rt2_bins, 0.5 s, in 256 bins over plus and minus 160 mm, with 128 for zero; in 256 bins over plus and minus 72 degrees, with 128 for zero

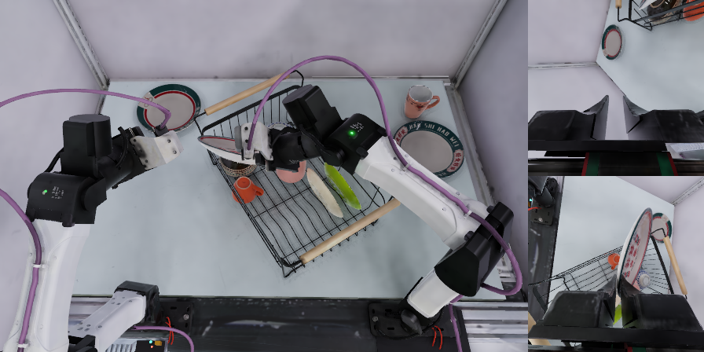R 263 38 271, 15 77 -62, 94 9 33, 5. L 252 310 319, 77 -9 -63, -61 -41 -68, 28. Camera -176 13 958, 51 3 -86, 2 -100 -2

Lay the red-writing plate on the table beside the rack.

0 154 146 108 136 81 159 255 115 75 140 165 134 82 153
